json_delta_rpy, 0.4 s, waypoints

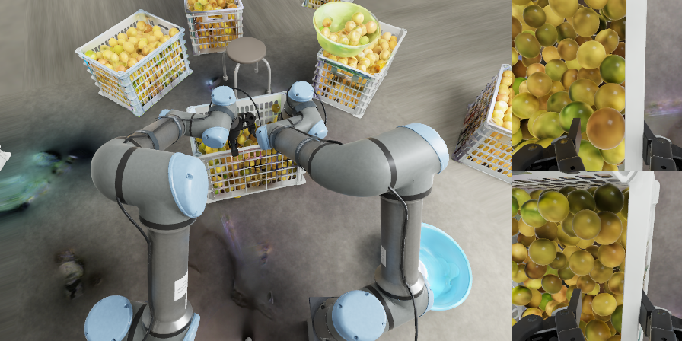R 685 -170 347, 15 12 -98, -96 -21 -17, 50. L 643 23 337, 6 -7 -100, -98 -21 -4, 51. Camera -92 -36 1331, 54 -2 -84, -2 -100 1

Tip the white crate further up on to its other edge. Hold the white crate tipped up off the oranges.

{"right": {"position": {"x": 19.4, "y": 3.9, "z": 16.9}, "rotation": {"roll": -0.1, "pitch": 1.1, "yaw": 0.0}}, "left": {"position": {"x": 20.2, "y": 4.8, "z": 15.1}, "rotation": {"roll": -0.4, "pitch": 1.6, "yaw": 0.4}, "grip": 0.57}}
